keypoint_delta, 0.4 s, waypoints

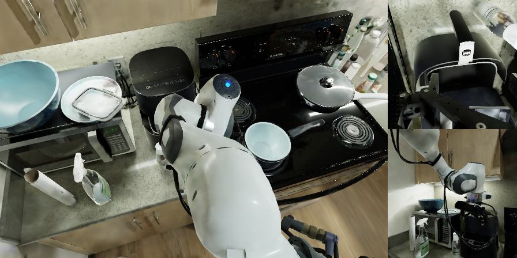R -17 727 466, -27 93 26, -94 -19 -28, 87. Camera 1007, 0 84 54, 100 0 0

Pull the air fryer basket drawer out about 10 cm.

R499496500503501502495499498
